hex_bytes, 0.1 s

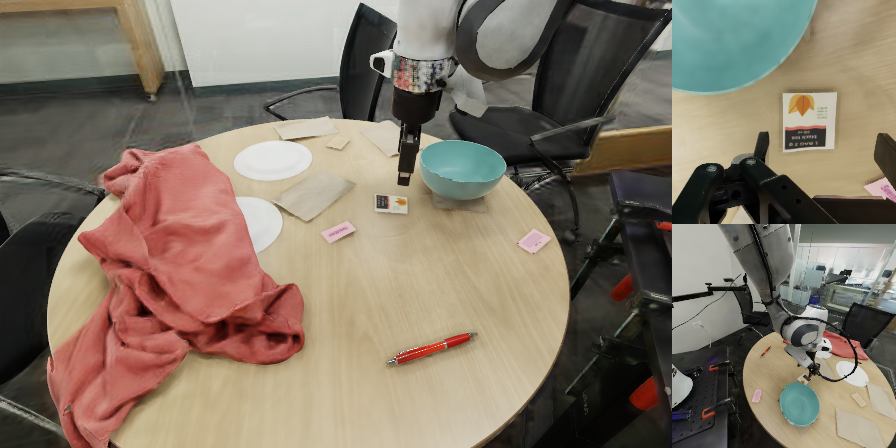R 127 370 588, 1 100 6, -19 6 -98, 77. Camera 459, -1 65 76, 100 1 0

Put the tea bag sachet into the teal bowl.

7E07FD8417E97F87D81F3
